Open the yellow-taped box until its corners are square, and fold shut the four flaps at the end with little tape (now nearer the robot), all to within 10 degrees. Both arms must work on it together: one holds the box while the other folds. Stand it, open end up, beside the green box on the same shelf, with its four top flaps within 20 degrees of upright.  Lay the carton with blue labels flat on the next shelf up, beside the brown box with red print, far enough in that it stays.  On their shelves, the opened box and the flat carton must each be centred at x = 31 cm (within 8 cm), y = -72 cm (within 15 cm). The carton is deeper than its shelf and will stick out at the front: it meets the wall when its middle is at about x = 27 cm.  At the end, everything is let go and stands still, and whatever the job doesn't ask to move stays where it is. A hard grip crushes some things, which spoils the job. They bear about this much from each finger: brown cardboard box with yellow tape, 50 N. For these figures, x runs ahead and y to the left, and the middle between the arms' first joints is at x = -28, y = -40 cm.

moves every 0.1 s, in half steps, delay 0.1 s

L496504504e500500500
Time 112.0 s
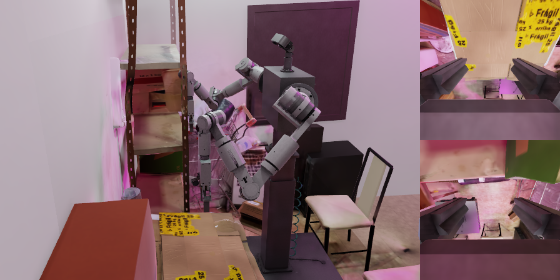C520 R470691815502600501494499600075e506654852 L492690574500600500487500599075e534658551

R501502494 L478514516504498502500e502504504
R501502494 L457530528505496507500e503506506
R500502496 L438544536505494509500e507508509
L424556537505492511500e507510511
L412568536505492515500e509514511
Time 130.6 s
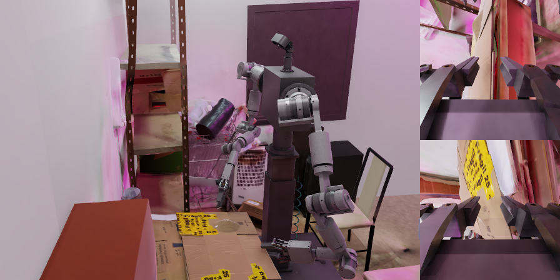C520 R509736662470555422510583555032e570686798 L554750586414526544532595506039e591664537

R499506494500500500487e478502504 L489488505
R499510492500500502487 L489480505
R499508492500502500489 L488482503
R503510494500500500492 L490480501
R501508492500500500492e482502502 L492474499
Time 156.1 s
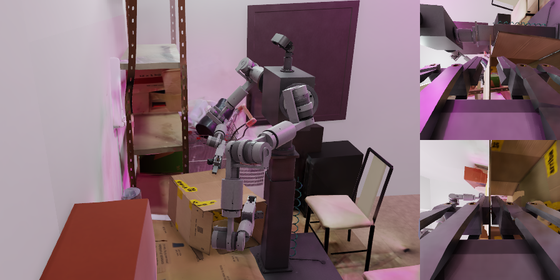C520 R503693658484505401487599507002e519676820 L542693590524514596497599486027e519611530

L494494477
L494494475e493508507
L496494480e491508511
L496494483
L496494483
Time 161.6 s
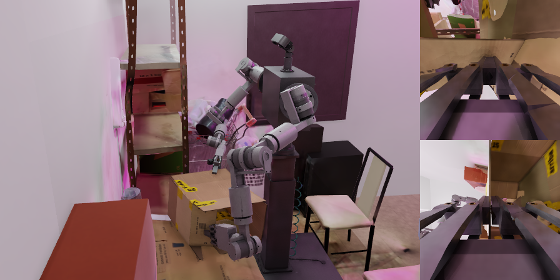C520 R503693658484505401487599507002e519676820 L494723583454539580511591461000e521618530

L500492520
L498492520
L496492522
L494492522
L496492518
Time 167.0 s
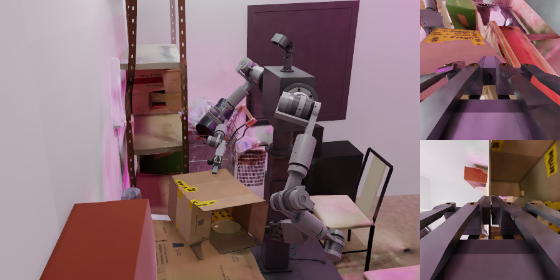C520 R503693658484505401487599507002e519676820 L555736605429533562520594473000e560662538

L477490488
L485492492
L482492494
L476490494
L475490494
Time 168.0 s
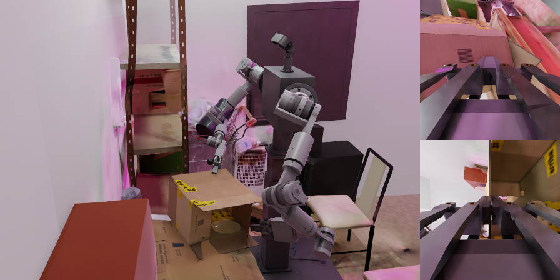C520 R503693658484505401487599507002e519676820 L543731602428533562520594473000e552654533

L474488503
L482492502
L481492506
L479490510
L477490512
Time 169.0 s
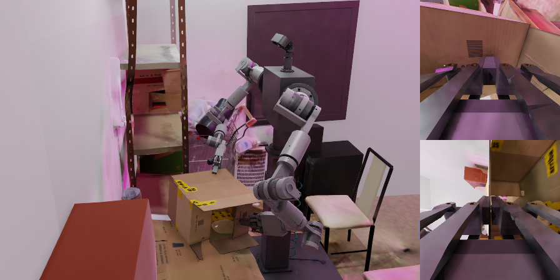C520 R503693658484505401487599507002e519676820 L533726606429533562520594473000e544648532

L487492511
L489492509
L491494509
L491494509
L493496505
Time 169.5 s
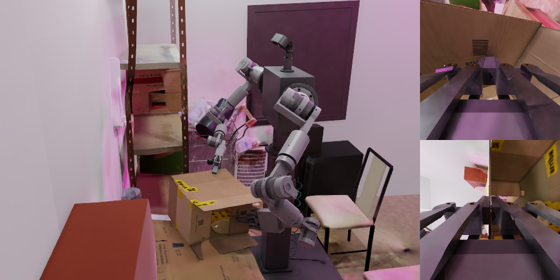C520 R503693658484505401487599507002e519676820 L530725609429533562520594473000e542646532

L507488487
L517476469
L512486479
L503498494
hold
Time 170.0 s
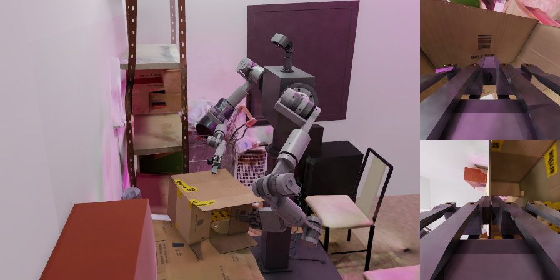C520 R503693658484505401487599507002e519676820 L532722605429533562520594472000e543644529

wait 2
L506506497e506506501
L521526490e520518502
L540550480500502500500e540534504
L555566469e558542506
L566570462e574546507
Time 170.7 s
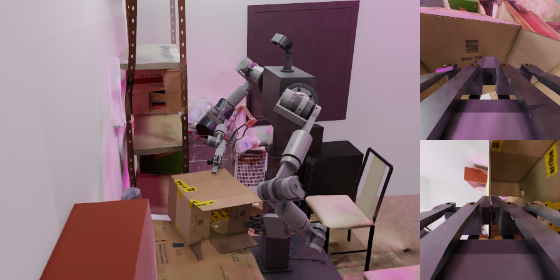C520 R503693658484505401487599507002e519676820 L538729602429533562519594472000e549648530

L570568459e582544506
L572562459e586538506
L568550462e582530506
L555536469e566520506
L534520481e542512504
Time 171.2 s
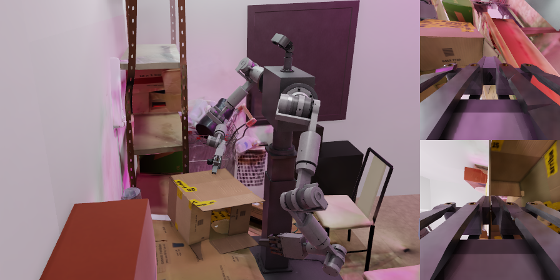C520 R503693658484505401487599507002e519676820 L554745591429533563519594472000e568658531

L515506493e518504502
hold
hold
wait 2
L496512502
L494524503
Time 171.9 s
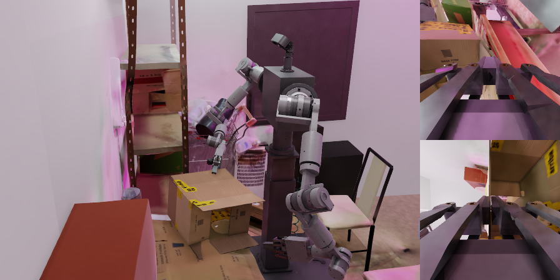C520 R503693658484505401487599507002e519676820 L557747589429533562519594472000e573660532

L493526505
L493526505
L494526503
L494528503
L496524504
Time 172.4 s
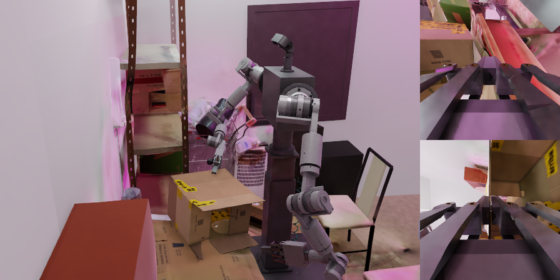C520 R503693658484505401487599507002e519676820 L555753591429533563519594472000e575663536

L489512509
L482502516
L476498518
L476496518
L478496516
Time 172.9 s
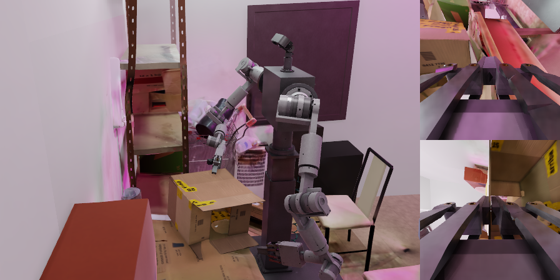C520 R503693658484505401487599507002e519676820 L551756595429533563520594473000e573665537

L478498516
L485500511
L485474505
L480448504
L476440504
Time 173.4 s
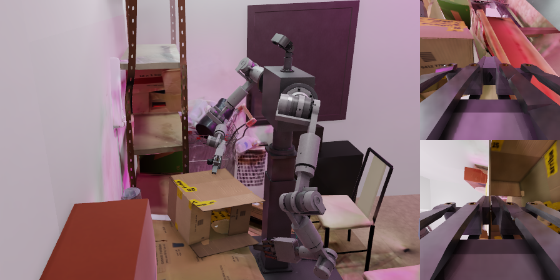C520 R503693658484505401487599507002e519676820 L547752598429533562520594472000e567661535

L477438506
L474440516
L470446521
L465454529
L462462537
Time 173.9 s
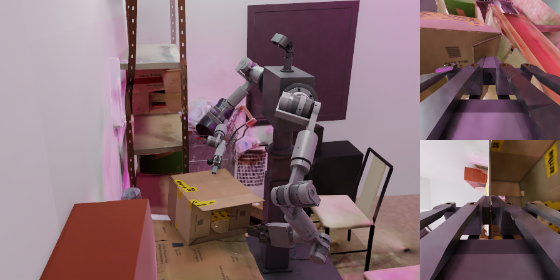C520 R503693658484505401487599507002e519676820 L540736602429533562520594472000e558651528

L469476531
L478488522
L480494518
L482494520
L482492518
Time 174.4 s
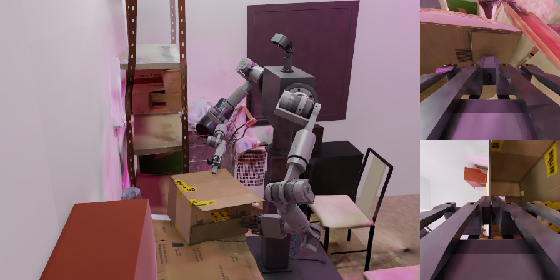C520 R503693658484505401487599507002e519676820 L534731609429533563520594472000e554647526

L514472483
L545452450
L554448437
L554448437
L554448439
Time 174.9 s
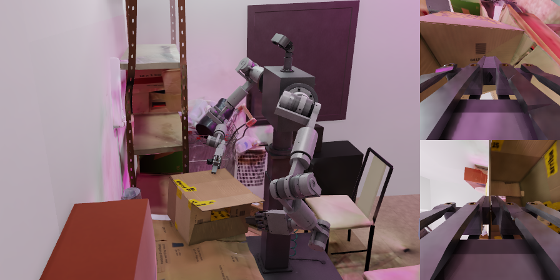C520 R502693658484505401487599507002e519676820 L540721601429533562519594473000e557640520

L554448439
L547440446
L540434456
L521422474
L503410490
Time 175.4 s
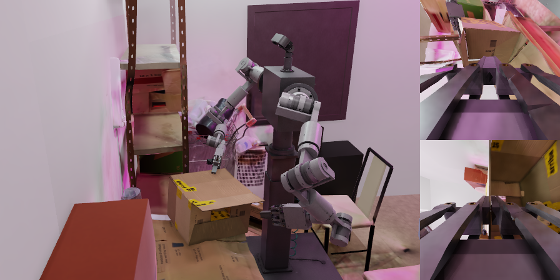C520 R502693658484505401487599507002e519676820 L553704587429533562519594473000e563627511

L487420507
L476434520
L476464522
L478492518
L480502518
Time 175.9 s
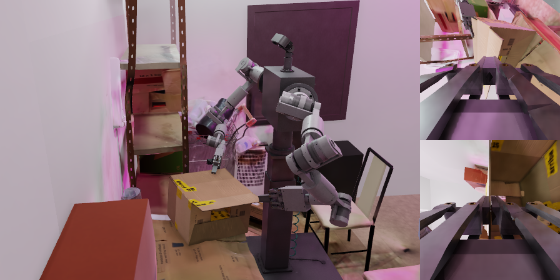C520 R502693658484505401487599507002e519676820 L549688590429533562520594472000e564610506

L480500520
L480500520
L480500518
L482500516
L487512509e506506501
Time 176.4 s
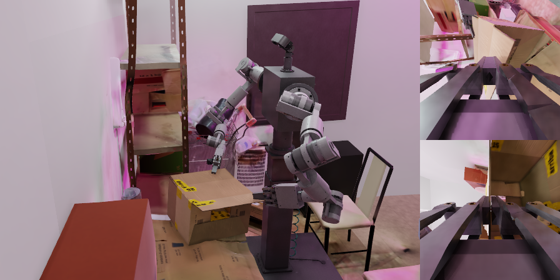C520 R502693658484505401487599507002e519676820 L544688596429533563520594472000e563610506

L492524503e506516503
L496528500
L494526501
L494526501
L494528501
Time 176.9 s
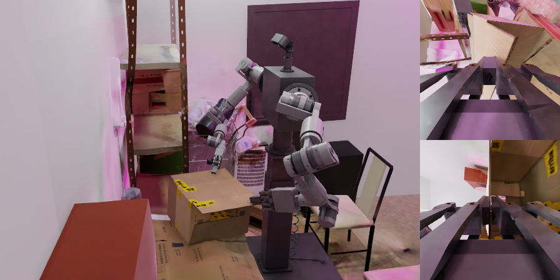C520 R502693658484505401487599507002e519676820 L542694596429534562520594472000e562613507

L494528499
L496526500
L496522502e508516503
L493522505e508516503
L495526508
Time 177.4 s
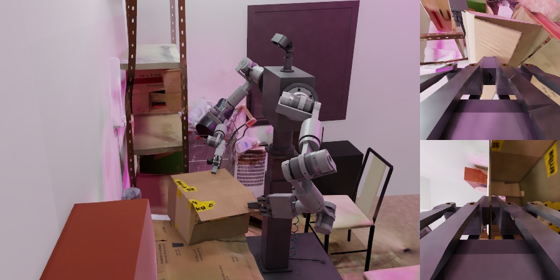C520 R502693658484505401487599507002e519676820 L540701597429533562519594472000e561619509

L491524509
L491524509
L491522509
L491518513
L488516517
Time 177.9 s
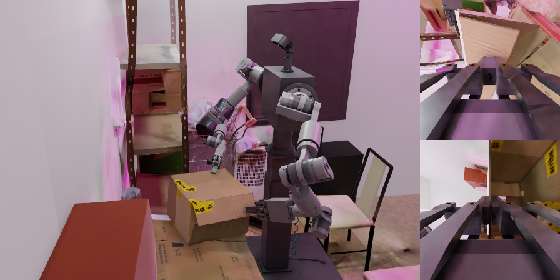C520 R502693658484505401487599507002e519676820 L538707599429533562520594472000e560624511

L486516517
L486518517
L488516517
L488512519
L486510521
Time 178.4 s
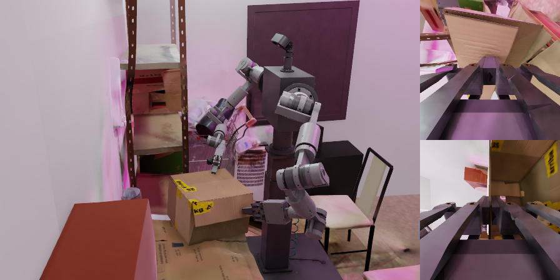C520 R502693658484505401487599507002e519676820 L535711604429533562520594472000e559628513

L484508521e504510504
L484508521e506510505
L488508519
L516484483
L541460450
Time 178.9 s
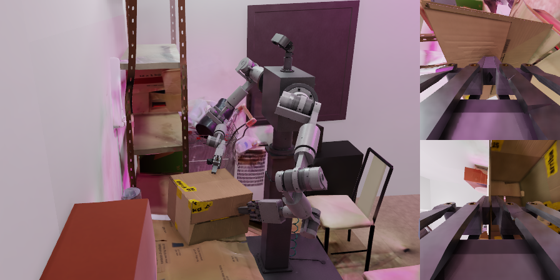C520 R502693658484505401487599507002e519676820 L531712608429533562519594472000e559630514

L550454439
L550454439
L530474465
L507494491
hold
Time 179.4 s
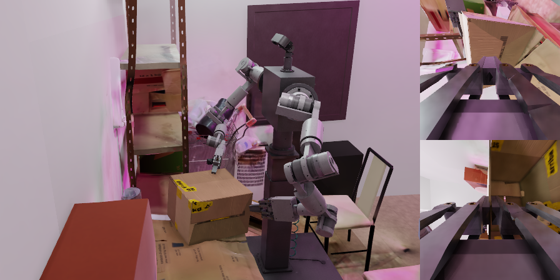C520 R502693658484505401487599507002e519676820 L542703596429534562520594472000e563620509

hold
R510484505504500502498
R519468510506500503498
R527464513506502505498
R533464515507502507498
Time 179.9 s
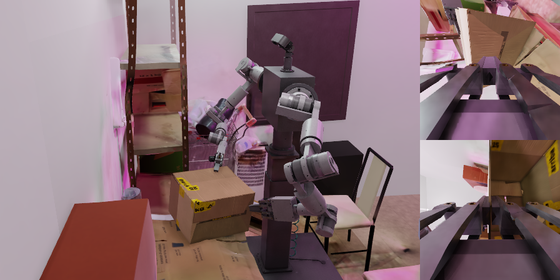C520 R506689659483509402485598511002e520676821 L541703596429533562520594472000e563620509

R540468518508502505498
R544468520507500507498
R544470520507500507498
R544470518507502507498
R544470518507502507498
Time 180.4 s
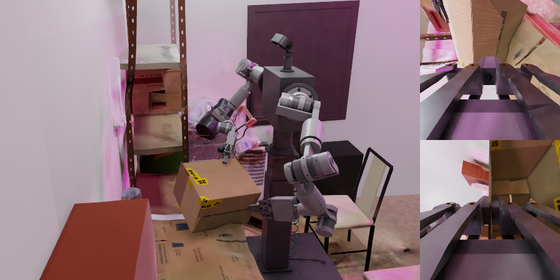C520 R517681664482515403479596519002e527679825 L541703596429533562520594472000e563620509

R544470518507502507498
R525482510506500505498
R506494503
hold
Re510504499
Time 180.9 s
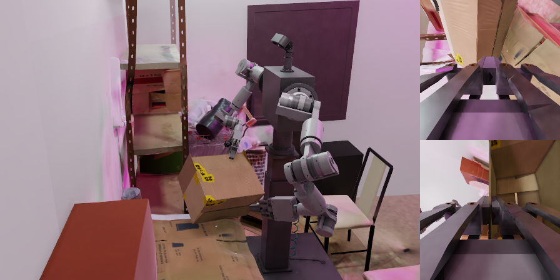C520 R524677667480519404475594524002e533682824 L541703596429533562520594472000e563620509

R500496498e510504499
hold
hold
hold
hold
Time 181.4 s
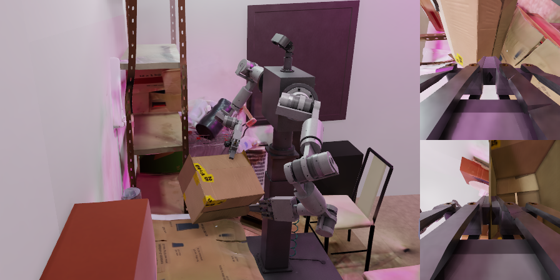C520 R524677667481519404475594524002e534682824 L541703596429533562520594472000e563620509

hold
hold
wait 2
R506502503e510502503
R520504506498498498498e525506508
R535506511496496496498e545510516
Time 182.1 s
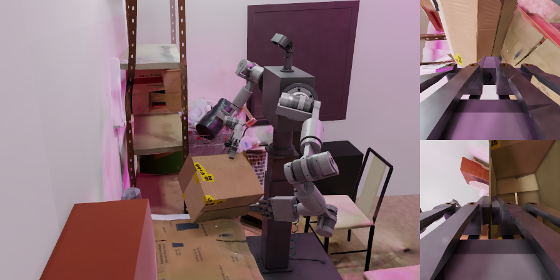C520 R525677668481519404475594523002e536682825 L541703596429533562520594472000e563620509

R549506517497496494498e564512524
R558506522497496494498e582512528
R562502528493498493498e597508535
R557498532491502491498e607502538
R551494537493504491498e615494539
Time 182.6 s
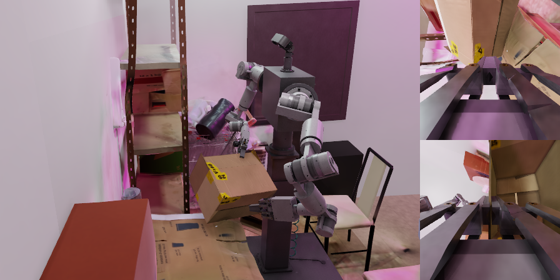C520 R539678673485515402477596518002e556684832 L541703596429533562520594472000e563620509

R540490542493508493498e621484540
R528490545493512491498e623474538
R517494550495516491498e621466536
R507498553499518494498e613458533
R499504554501520494498e606452528
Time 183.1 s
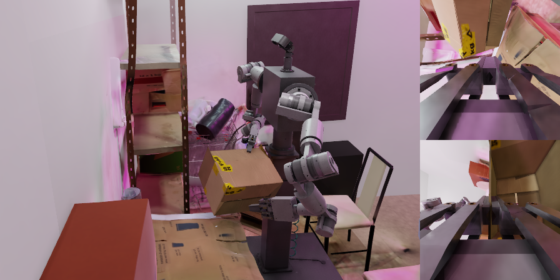C520 R547675685476510404483597514002e587678842 L541703596429533562520594472000e563620509

R493508554503520494498e594450523
R491514549505518494498e578452520
R492514543505516494498e563458514
R493512533504512496498e545468510
R496508520504506498498e524482506
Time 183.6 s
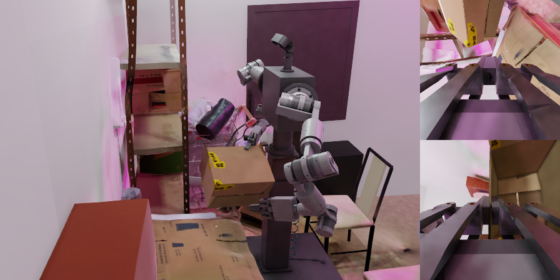C520 R546677698461514409488597520002e609667848 L541703596429533562520594472000e563620509

R499502506e508494503
hold
hold
hold
hold
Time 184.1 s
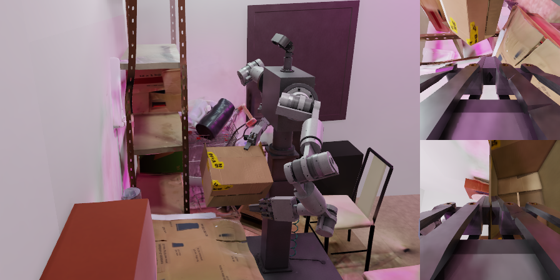C520 R545678700459515410489597522002e611665849 L541703596429533562520594472000e563620509

R499506508e495498510
R495524528502502498498e485492531
R489546555507504495498e475484556
R482560583510502497498e460474581
R474566606512502499498e444460599
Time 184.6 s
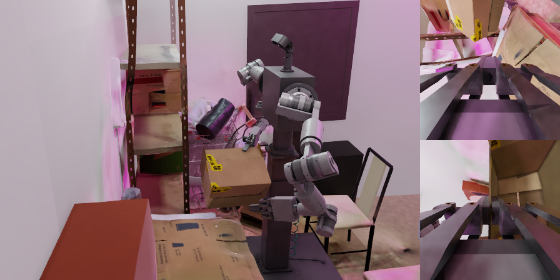C520 R543684708458519411493597524002e606662857 L541703596429533562520594472000e563620509

R468566622514504497498e439444609
R463556633514502499498e431430610
R456542640509502495498e417416611
R457528636512498503498e414402602
R453512630510498501498e415394588
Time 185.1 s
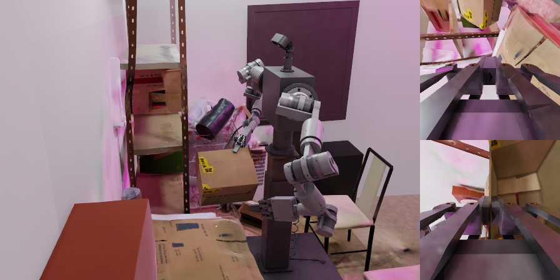C520 R533698742456529415496594534002e588645885 L541703596429533562520594472000e563620509

R456498618508496499498e418390575
R462488603508494501498e422390559
R468482585506494501498e432400542
R474480566504494500498e445414529
R481482546504494500498e460434518
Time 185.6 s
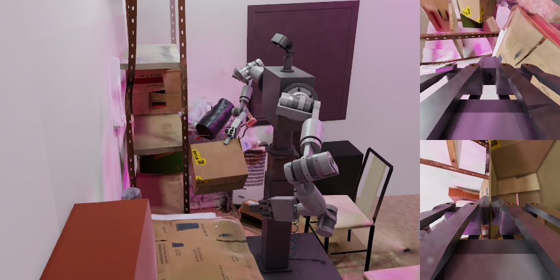C520 R522696770459534416496592539002e569618902 L541703596429533562520594472000e563620509

R489490527e477460510
R495496510e492486503
hold
hold
hold
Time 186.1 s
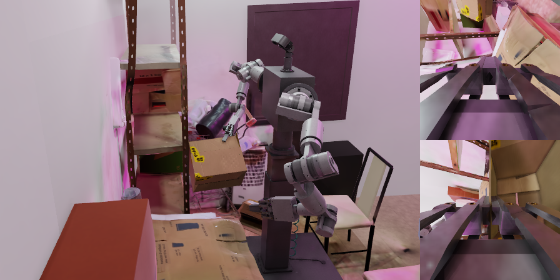C520 R520694775461536415496591540002e563611904 L541703596429533562520594472000e563620509

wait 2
R494502501e498502500
R473510507498502502498e494508497
R446518517498504504498e488518497
R419524524495506506498e480524494
R399524528493506505498e475532492
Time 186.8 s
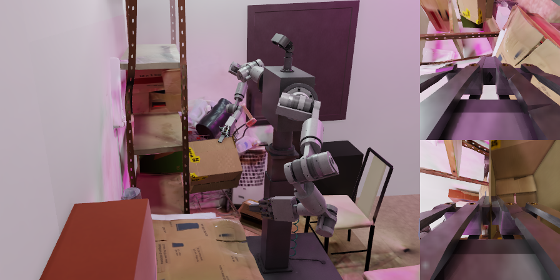C520 R512697778458534416496592539002e561613903 L541703596429533562520594472000e563620509

R384522531493506505498e471534489
R376520534495506508498e465536489
R370514536493504507498e461536486
R368508538493504505498e459536484
R374504538496504504498e459530484
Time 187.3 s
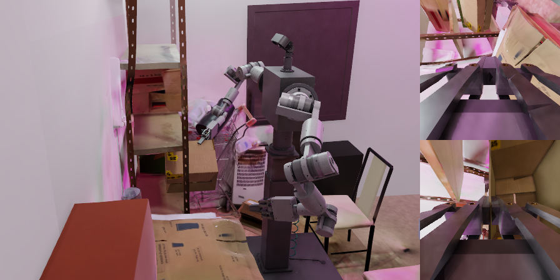C520 R479703788452527416495594533002e553622900 L541703596429533562520594472000e563620509

R384500535496504502498e459526484
R396496532496504500498e463522484
R415492528e469518487
R438492520498502500498e477512490
R463496512e485508492
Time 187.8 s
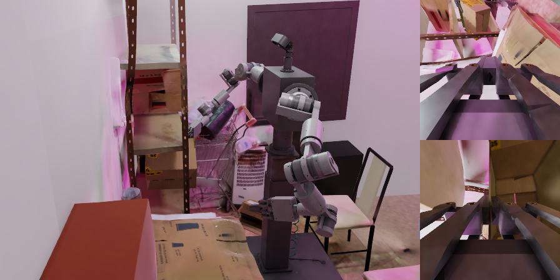C520 R452703797449524417497595529002e544628897 L541703596429533562520594472000e563620509

R485498505e494502497
hold
hold
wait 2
R500500498508500501498
R500502498516500502498
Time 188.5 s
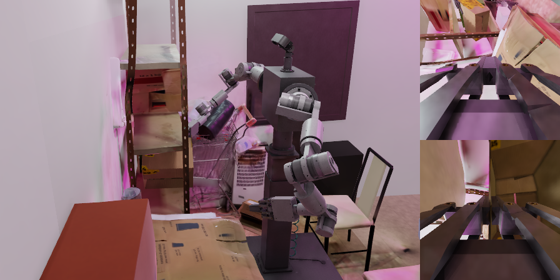C520 R449702798448524418497595530002e542628896 L541703596429533562520594472000e563620509

R498502498518500502498
R500502498518500502498
R500502500510500501498
hold
R500504500
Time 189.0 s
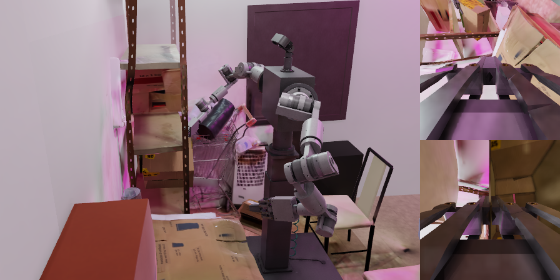C520 R449702797448533421496591541002e541622898 L541703596429533562520594472000e563620509

R500506500
R500506502
R500500500
R500500500
hold
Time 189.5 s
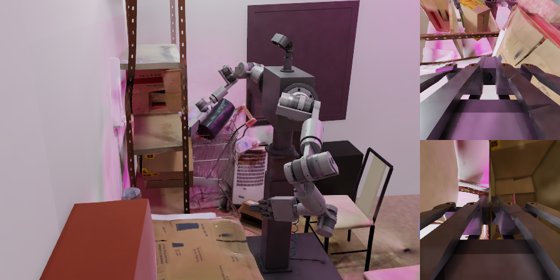C520 R449702797448533421496591541002e541622898 L541703596429533562520594472000e563620509

hold
R501498488502500500498
R502496476506500501498
R502496476508500501498
R502498476506500501498
R502500474506500501498
R501500472506500501498
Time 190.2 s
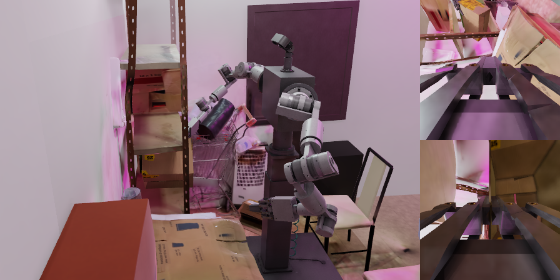C520 R449702791448536423495589545002e539622898 L541703596429533562520594472000e563620509

R501500472506500501498
R502500474506500501498
R502500478506500501498
R502502478506502501498
R500502476506502503498
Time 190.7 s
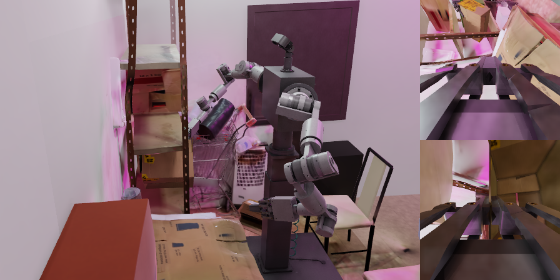C520 R450702784448540425494586550002e535621897 L541703596429533562520594472000e563620509

R500504474506500501498
R501506472508500501498
R500504474508500501498
R499502474508500503498
R498500480
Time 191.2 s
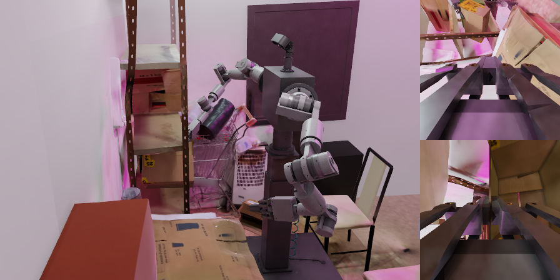C520 R451703776447545428494583556002e528620895 L541703596429533562520594472000e563620509

R500504480506500501498
R502508476510500501498
R496504476510500501498
R498506476510500501498
R499504474510500501498e485520485
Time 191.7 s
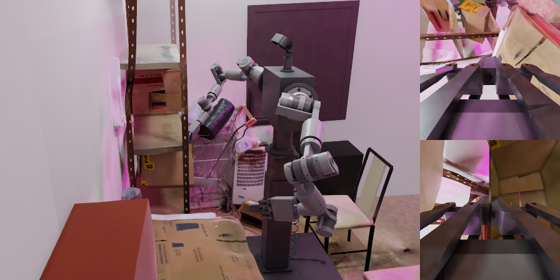C520 R451704770447549431493578562002e520620891 L541703596429533562520594472000e563620509

R502508474510500501498e487524485
R504508480506502499498
R502508480508502501498
R502510476508502499498
R502512474510500501498
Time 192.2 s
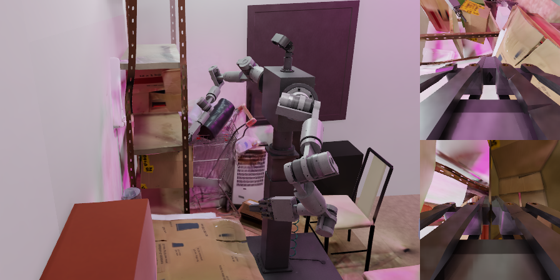C520 R451706764446554436492573568002e516625887 L541703596429533562520594472000e563620509

R502512476510500501498e498538480
R502510474510500501498e504544478
R506512478506502497498
R504510478508500499498
R504514476512500501498
